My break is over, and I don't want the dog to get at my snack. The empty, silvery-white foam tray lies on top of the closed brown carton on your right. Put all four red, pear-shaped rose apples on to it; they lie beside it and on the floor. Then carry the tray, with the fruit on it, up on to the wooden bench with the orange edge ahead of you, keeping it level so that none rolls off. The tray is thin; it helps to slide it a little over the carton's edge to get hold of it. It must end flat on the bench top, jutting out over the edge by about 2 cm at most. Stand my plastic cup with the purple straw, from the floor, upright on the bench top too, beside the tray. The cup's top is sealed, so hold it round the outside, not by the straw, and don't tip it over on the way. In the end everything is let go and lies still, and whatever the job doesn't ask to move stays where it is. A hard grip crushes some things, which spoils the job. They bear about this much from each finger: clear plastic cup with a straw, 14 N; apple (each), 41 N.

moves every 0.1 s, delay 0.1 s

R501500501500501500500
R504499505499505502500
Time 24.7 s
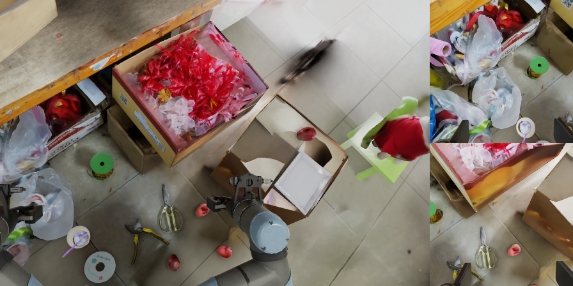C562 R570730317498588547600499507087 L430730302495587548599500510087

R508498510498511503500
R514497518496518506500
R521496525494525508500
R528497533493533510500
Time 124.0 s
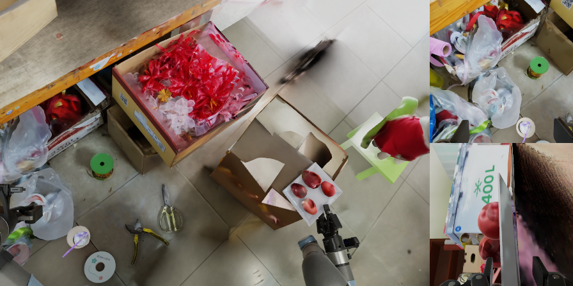C562 R690793330482500598500600500045 L430730302495587548599500510087

R498500506500498500460
R499500503500499500460
R499500502500499500460
hold
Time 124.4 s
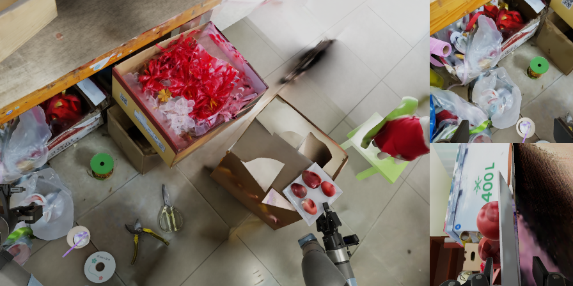C562 R689793332481500598500600500040 L430730302495587548599500510087

R500500501500500500465
R500500500500500500479
R500500500500500500493
R500500500500500500494
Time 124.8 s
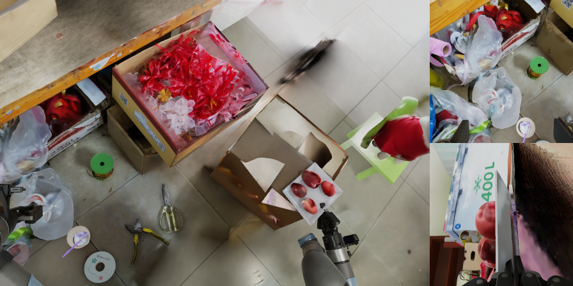C562 R689793332480500598500600500006 L430730302495587548599500510087

R500500500500500500494
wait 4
R500498500
R500497500
R500494500
R500490500
R500485500501500501494
R500481500
R500480500
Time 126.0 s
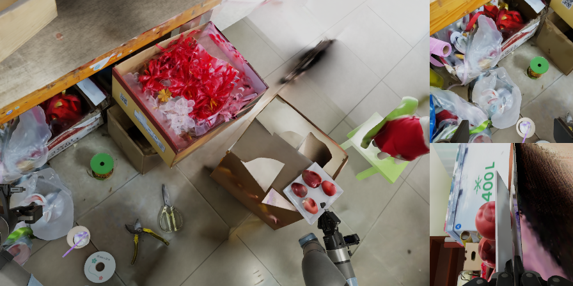C562 R689792332480500598500600500006 L430730302495587548599500510087

R500480500502500501494
R500482500
R500486500
R500489500
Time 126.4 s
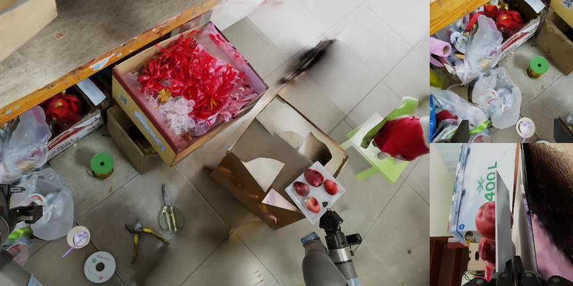C562 R689788332480499598498600501006 L430730302495587548599500510087

R500492500
R500494500
R500496500
R500497500
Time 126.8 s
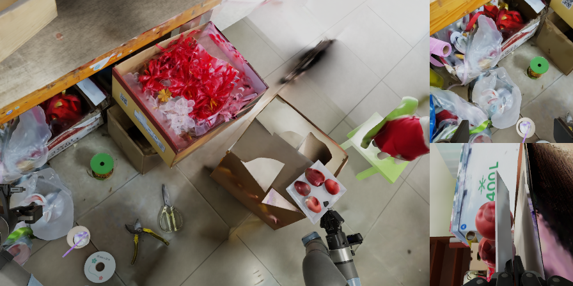C562 R689786332480498598498600501006 L430730302495587548599500510087

R500497500
R500498500
hold
hold
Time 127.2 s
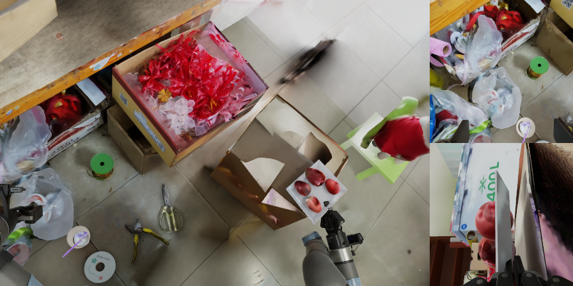C562 R689785332480498598498600501006 L430730302495587548599500510087

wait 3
R500498500
R500496500
R500489500
R500484500
R497475499
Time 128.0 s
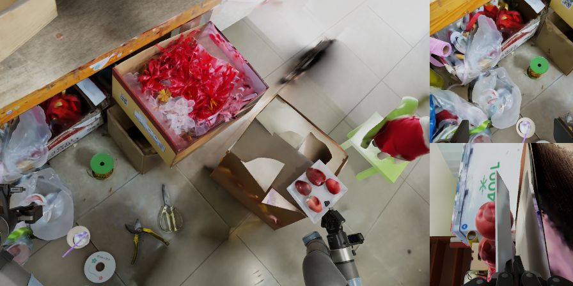C562 R689784332480498598498600502006 L430730302495587548599500510087

R495469499500500501494
R488461498
R483456497
R474451496
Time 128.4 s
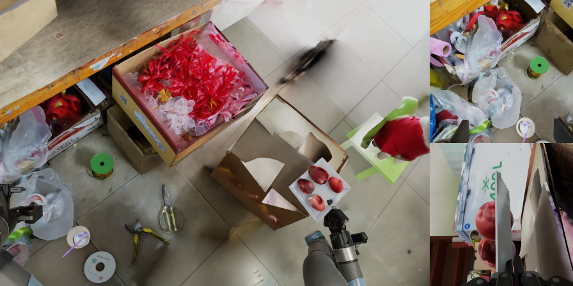C562 R688777332480498598498600502006 L430730302495587548599500510087

R466448495500500502494
R456447494
R448448493
R439450493
